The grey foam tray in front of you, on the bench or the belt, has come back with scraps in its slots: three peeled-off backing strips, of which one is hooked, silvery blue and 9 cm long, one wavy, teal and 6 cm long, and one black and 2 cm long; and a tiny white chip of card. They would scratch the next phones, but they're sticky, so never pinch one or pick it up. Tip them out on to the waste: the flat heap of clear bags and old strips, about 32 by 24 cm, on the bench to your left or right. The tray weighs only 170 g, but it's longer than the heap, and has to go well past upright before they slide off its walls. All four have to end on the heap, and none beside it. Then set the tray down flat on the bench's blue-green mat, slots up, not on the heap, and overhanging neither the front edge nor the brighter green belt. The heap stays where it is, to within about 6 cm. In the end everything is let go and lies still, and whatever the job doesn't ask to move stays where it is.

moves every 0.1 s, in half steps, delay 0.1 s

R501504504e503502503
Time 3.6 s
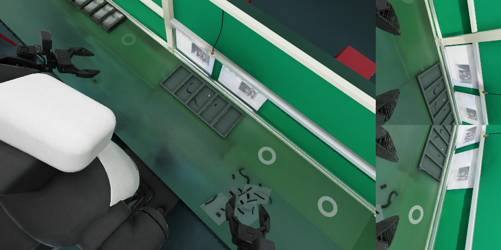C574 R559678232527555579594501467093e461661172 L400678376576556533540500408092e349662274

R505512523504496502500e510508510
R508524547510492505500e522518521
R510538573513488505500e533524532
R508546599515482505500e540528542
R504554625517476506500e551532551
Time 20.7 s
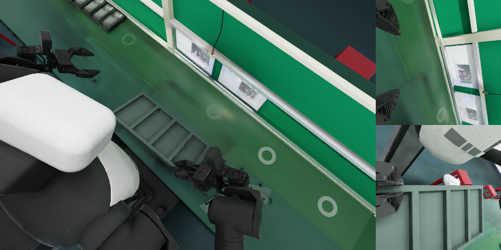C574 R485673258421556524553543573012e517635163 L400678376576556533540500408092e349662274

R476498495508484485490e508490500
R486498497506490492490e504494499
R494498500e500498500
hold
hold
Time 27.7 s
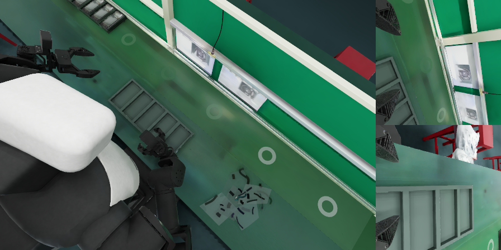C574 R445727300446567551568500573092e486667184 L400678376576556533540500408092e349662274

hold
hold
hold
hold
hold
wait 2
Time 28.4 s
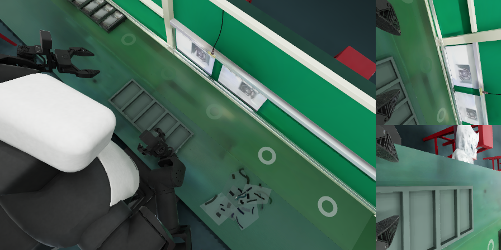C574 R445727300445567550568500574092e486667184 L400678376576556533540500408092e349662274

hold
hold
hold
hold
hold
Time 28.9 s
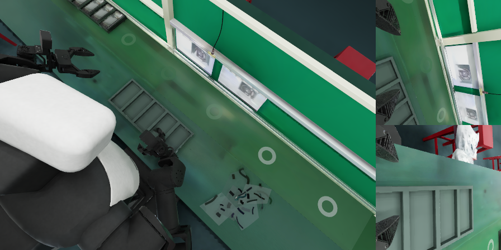C574 R445727300445567550568500574092e486667184 L400678376576556533540500408092e349662274

done
